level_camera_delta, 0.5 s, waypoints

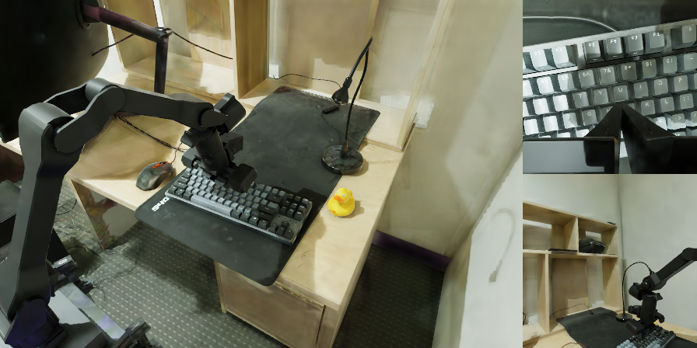R -89 558 623, 17 96 22, 82 -1 -58, 0. Camera 622, 0 64 77, 100 0 0

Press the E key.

R475499519500500500500
